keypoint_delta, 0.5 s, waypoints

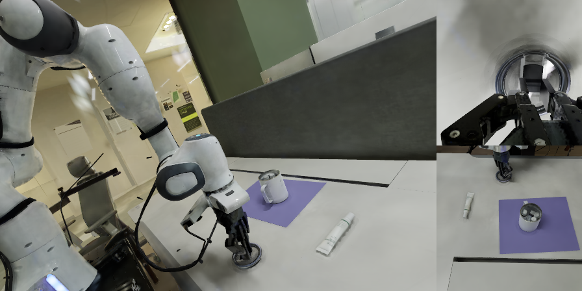R -85 408 529, -1 100 1, 35 0 94, 22. Camera 429, -8 19 98, 92 39 0

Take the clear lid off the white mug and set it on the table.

R501503498512499517497499477
